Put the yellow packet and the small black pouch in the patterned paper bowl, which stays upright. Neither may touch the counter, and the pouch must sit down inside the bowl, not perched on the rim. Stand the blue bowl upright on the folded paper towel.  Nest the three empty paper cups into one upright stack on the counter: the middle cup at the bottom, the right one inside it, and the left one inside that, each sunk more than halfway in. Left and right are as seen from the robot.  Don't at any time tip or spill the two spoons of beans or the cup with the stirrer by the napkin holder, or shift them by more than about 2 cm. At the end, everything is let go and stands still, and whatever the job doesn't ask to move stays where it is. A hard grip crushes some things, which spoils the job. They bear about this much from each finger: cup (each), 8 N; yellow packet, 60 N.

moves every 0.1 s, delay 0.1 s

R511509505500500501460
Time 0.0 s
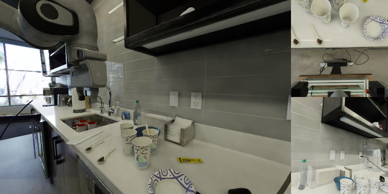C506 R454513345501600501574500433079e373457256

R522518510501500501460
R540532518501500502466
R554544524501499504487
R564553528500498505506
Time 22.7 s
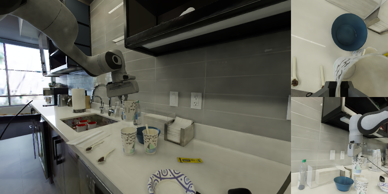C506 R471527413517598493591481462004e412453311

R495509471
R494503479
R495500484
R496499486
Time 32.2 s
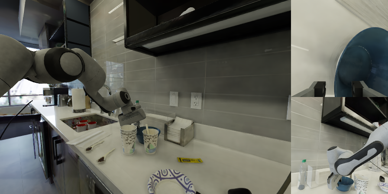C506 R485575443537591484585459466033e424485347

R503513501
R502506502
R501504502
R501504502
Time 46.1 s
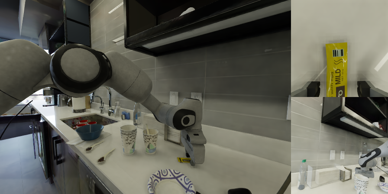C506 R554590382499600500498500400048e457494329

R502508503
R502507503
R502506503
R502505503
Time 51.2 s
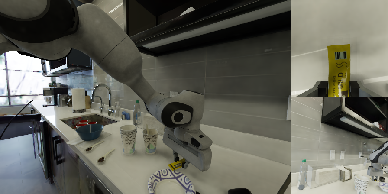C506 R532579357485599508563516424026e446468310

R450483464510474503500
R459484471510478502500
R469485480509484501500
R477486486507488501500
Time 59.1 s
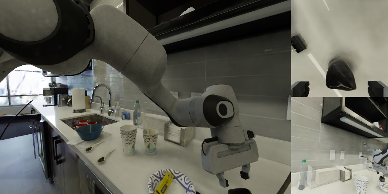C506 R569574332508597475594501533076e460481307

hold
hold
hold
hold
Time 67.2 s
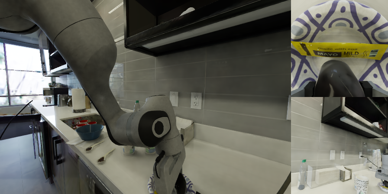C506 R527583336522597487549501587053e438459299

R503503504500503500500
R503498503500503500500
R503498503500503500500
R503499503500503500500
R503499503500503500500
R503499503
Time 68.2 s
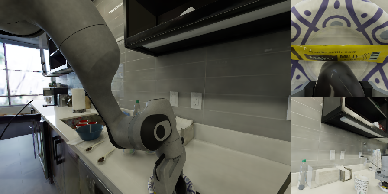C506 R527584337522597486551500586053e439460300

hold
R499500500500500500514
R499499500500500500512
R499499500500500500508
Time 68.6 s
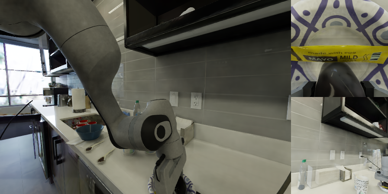C506 R527584337522597486551501586061e440461301

hold
hold
hold
hold
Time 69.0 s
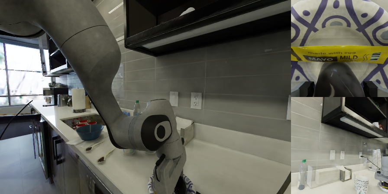C506 R527584337522597486551501586064e439460301

hold
R496486502
R493473504
R488454505
R484438504501500501500
R481434500505498507500
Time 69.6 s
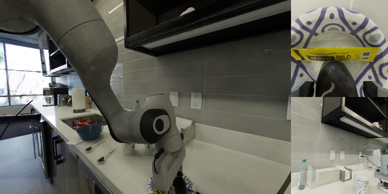C506 R527579339521597486553501585064e436458300

R478435495509497513500
R480446490510497515500
R484457487510497514500
R490470488507497510500
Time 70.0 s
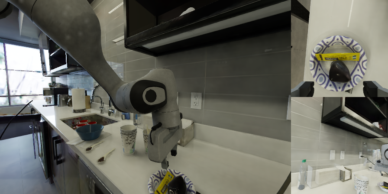C506 R521560340508599494554501584064e425453296

R494480491506497508500
R497490494504497505500
R499495495502497503500
R500498495501497501500
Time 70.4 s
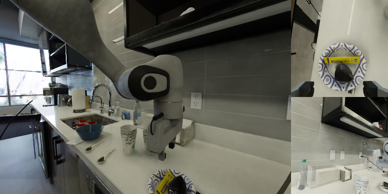C506 R518554339500600499553501585064e421451294

R500499495
R501499495
R501499495
R501499495
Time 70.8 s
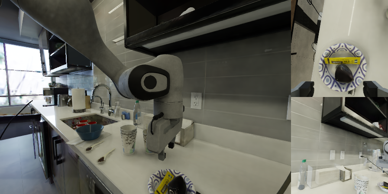C506 R518554338499600499552501585064e421451293

R500499497
R500499498
R499499500
R499499501
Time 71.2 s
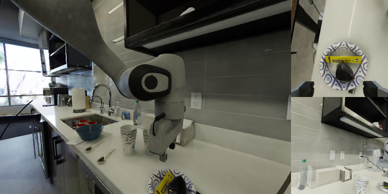C506 R519554337499600500551501586064e421451293

hold
hold
hold
hold
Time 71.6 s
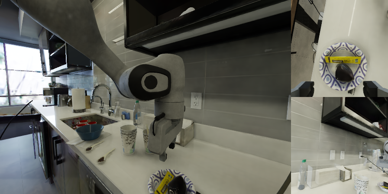C506 R519554338499600500551501586064e421451293

hold
hold
hold
hold
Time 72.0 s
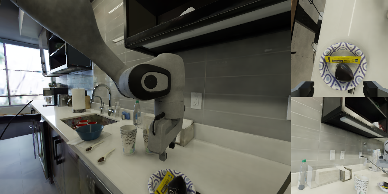C506 R519553338499600500551501586064e421451293

hold
hold
hold
hold
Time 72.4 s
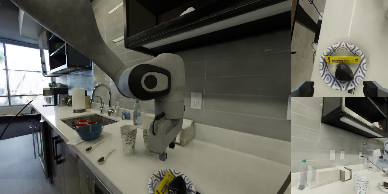C506 R519553338499600500551501586064e421451293

hold
hold
hold
hold
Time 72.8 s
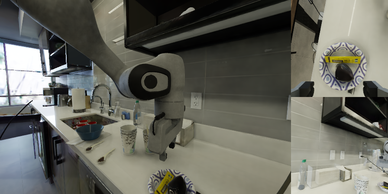C506 R519553338499600500551501586064e421451293

done
